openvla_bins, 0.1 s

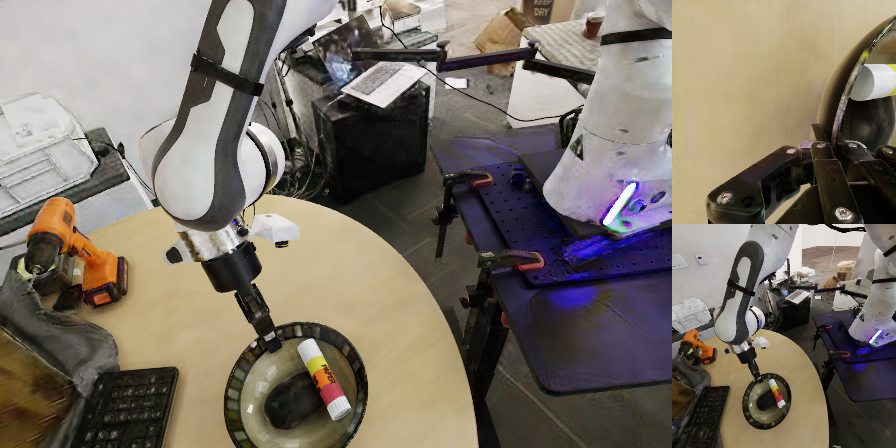R -98 183 588, 37 88 29, 37 15 -92, 8. Camera 616, -12 -70 -70

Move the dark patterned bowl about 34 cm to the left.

128 132 130 128 128 128 0
